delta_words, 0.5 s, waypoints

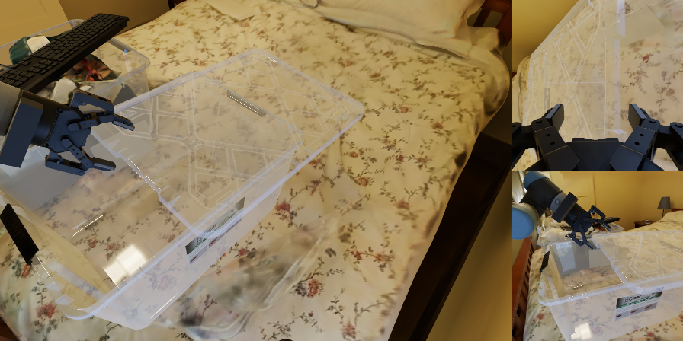R -249 405 375, 70 68 21, -50 68 -54, 75. Camera 718, 0 79 62, 100 0 0

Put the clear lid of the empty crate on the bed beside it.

R right 34 down 33 away 8 tipaway 0 close 5
